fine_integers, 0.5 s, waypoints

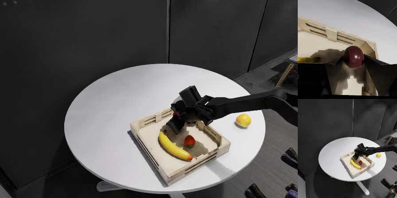R 678 78 47, 74 -14 -66, 6 -96 27, 46. Camera 215 545 600, 68 -46 -57, -58 -81 -4
67833,7803,4743,26571,2515,11709,4577

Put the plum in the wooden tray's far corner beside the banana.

68178,7398,3344,26576,2508,11702,6491
